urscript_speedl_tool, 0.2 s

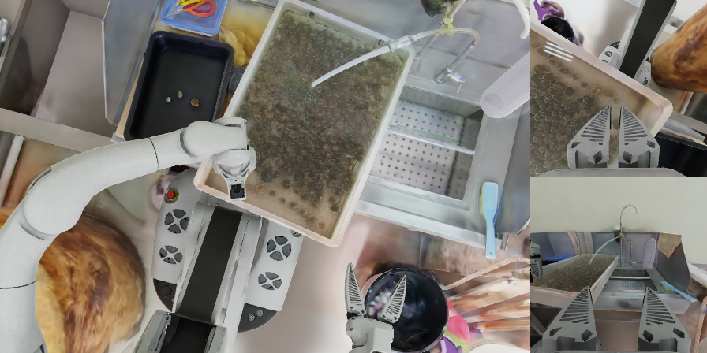R 264 1146 -109, 21 38 90, 97 2 -23, 119. L -77 1237 142, -3 100 -6, -99 -4 -11, 21. Camera 1400, 0 99 11, 100 0 0

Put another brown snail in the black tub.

speedl(in_tool([0.000, 0.000, 0.000, 0.00, 0.00, 0.00]), a=5) # right
rq_move(2) # right
speedl(in_tool([-0.006, 0.003, -0.002, -0.01, 0.00, -0.01]), a=5) # left
rq_move(208) # left
